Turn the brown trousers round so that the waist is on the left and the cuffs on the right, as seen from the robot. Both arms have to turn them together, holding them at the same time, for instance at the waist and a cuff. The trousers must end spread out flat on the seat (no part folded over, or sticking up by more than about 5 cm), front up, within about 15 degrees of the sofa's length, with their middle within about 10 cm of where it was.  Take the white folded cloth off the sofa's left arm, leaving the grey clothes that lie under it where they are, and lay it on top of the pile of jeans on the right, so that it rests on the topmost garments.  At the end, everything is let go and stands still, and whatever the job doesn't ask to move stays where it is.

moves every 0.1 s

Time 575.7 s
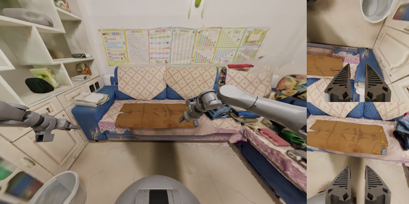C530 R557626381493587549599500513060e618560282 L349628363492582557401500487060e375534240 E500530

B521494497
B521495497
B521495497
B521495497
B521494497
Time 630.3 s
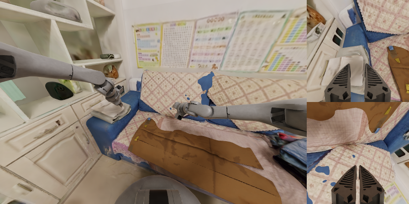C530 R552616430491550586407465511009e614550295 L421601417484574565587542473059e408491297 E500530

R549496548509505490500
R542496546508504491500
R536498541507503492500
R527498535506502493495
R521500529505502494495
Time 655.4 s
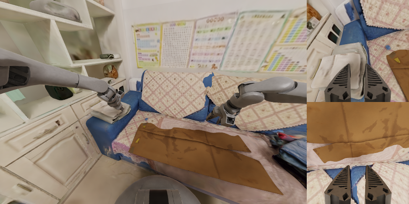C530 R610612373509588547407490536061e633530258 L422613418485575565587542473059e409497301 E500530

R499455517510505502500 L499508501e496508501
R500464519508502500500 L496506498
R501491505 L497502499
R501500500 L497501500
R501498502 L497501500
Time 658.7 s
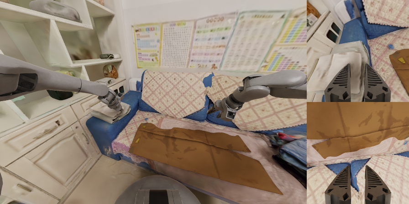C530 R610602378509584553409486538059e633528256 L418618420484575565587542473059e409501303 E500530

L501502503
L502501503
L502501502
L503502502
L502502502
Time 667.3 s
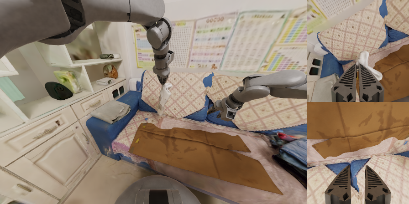C530 R610602378509584553409486538059e633528256 L518550406513578561577530444008e452472298 E500530

hold
hold
hold
hold
hold
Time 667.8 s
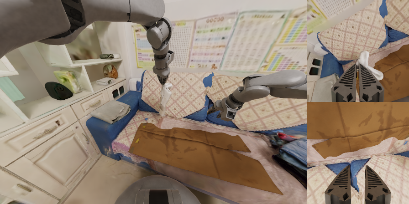C530 R610602378509584553409486538059e633528256 L518550406513578561577530444008e452472298 E500530

hold
hold
hold
hold
hold
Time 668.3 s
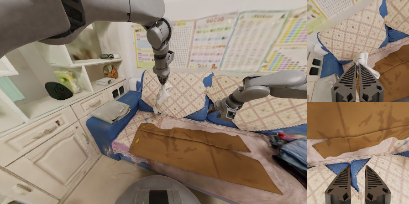C530 R610602378509584553409486538059e633528256 L518550406513578561577530444008e452472298 E500530

hold
hold
hold
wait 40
B499496494
B498491489
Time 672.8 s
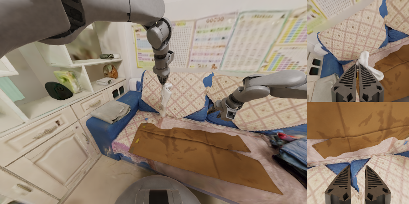C530 R610602378510584553409486538059e633528255 L518550406513578561577530444008e453472298 E500530

B497487484
B497482482
B496480481
B497479481
B497478481
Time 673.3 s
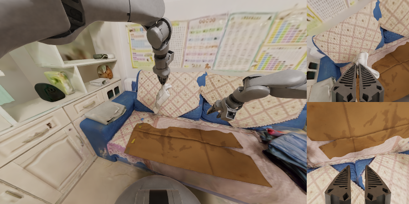C530 R611609378510584553409486538059e634534256 L519556407513578561577530444008e453478299 E500530

B497478481
B497478481
B497478481
B498478481
B498479481
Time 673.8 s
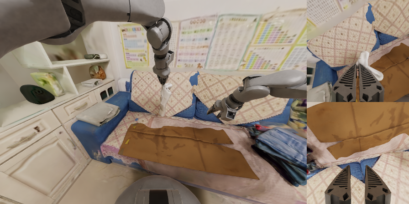C530 R613602381509584553408486538059e636528259 L520550409513578561578530445008e455472300 E500530

B498479481
B498479481
B497478481
B497478481
B497478481
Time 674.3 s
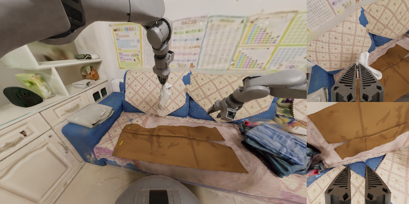C530 R611606372510584553409486539059e632532250 L518553402514578561577530444008e452475293 E500530

B497478481
B497478481
B497479480
B497479480
B497479481
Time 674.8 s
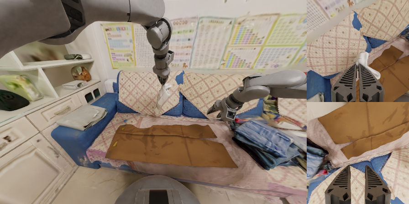C530 R609603374510584553409486540059e630529252 L517551404514578560577530443008e450473296 E500530

B497479481
B496478481
B496478481
B495478481
B495478481
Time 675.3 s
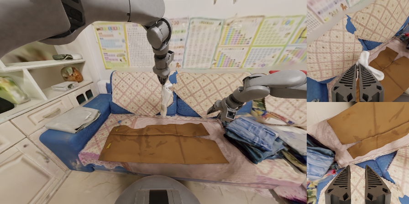C530 R611604379510584553409486539059e633529257 L519551408514578560577530444008e453473300 E500530

B495479481
B495479481
B495479481
B495479481
B495478481
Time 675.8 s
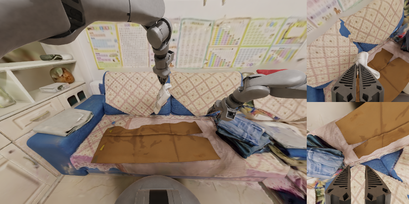C530 R614604384509584553409486538059e636529262 L521551412513578561578530444008e456473303 E500530

B495478481
B495478481
B496478481
B496478480
B496479481
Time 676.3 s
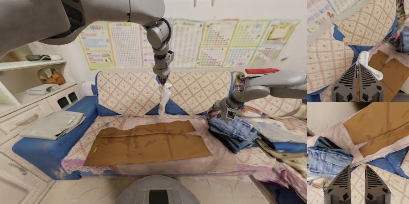C530 R612605380510584553409486539059e634530258 L520552409514578561577530444008e454474301 E500530

B495479481
B495479481
B495479481
B495478481
B495478481
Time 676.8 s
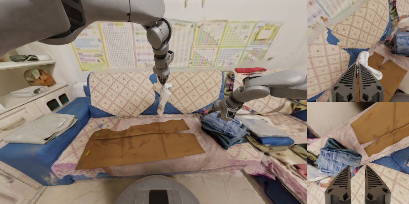C530 R614603380510584553409486538059e636529258 L521551409513578561577530444008e456473301 E500530

B498478480
B500479480
B503479481
B505479481
B506479481
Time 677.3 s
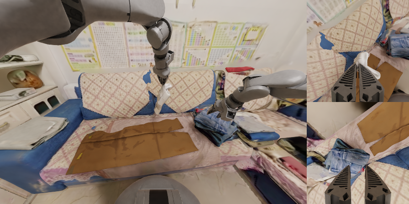C530 R608603377509584553408486538059e631529256 L516551406513578561578530445008e451473297 E500530

B507479481
B507479481
B508480481
B508480481
B508480481
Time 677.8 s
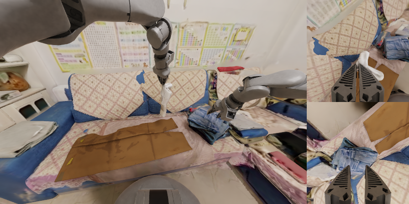C530 R612604377509584553409486538059e635530255 L520552406513578561577530444008e455474297 E500530

B508480481
B508480481
B508480480
B509480480
B509480481
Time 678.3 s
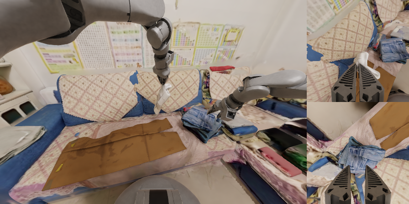C529 R615599378510584553409486538059e638525257 L523547407513578561577530444008e457469299 E500530

B509480481
B509479481
B508479481
B508479481
B508480481
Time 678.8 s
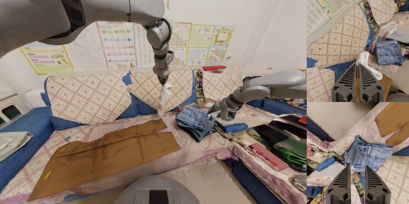C530 R612604382509584553408486538059e635530260 L520552410513578561578530445008e455474301 E500530

B508480481
B509480481
B509480481
B509480481
B509480481
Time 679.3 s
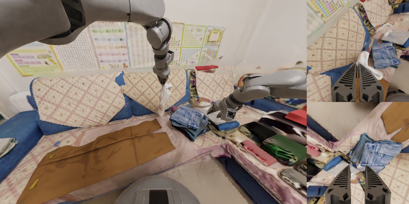C530 R612604379509584553409486538059e635530257 L520552407513578561578530444008e455474298 E500530

B509480481
B508480481
B508480481
B508480481
B508480480
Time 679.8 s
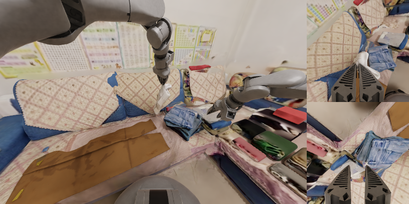C530 R613601379510584553409486539059e634527257 L521549408514578561577530444008e454470300 E500530

B508480481
B508480481
B508480481
B508480481
B508480481
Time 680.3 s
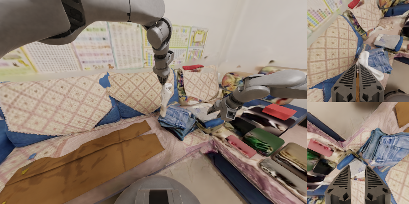C530 R612603379510584553409486539059e634529257 L520551408514578560577530444008e454473300 E500530

B507479481
B507479481
B507479481
B507479481
B507479480
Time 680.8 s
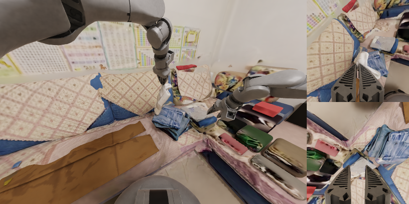C530 R614604372510584553409486539059e635530250 L522552402514578560577530443008e455473294 E500530

B506479481
B506479481
B505484486
B503488492
B502493496
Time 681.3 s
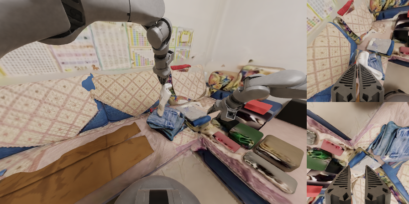C530 R609603382509584553408486538059e632529260 L516551410513578561578530445008e452473301 E500530

hold
hold
hold
hold
hold
